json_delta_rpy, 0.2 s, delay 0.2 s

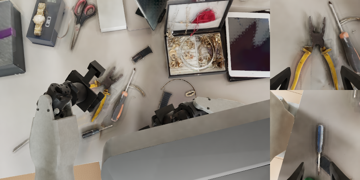R 200 -24 72, -7 41 -91, 98 20 1, 37. L 373 152 105, 25 -36 -90, -83 -56 -1, 76. Camera 161 60 992, 19 -5 -98, -23 -97 0

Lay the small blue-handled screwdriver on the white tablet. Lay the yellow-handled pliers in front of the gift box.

{"right": {"position": {"x": 0.8, "y": 9.1, "z": -19.4}, "rotation": {"roll": -0.3, "pitch": -0.4, "yaw": -0.7}}, "left": {"position": {"x": 9.4, "y": -13.8, "z": -18.2}, "rotation": {"roll": 0.4, "pitch": -0.2, "yaw": 0.0}, "grip": 0.60}}
